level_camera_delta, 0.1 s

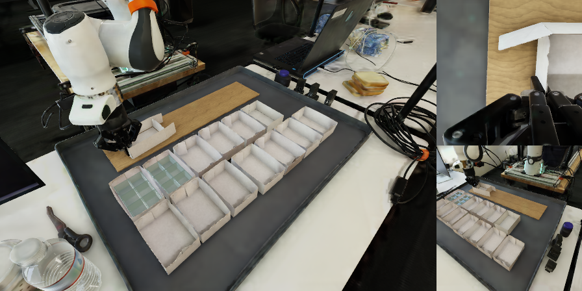R -262 456 417, 0 100 1, 70 -1 71, 2. Camera 469, 0 72 70, 100 -1 0

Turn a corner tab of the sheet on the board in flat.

R499501500499501501498
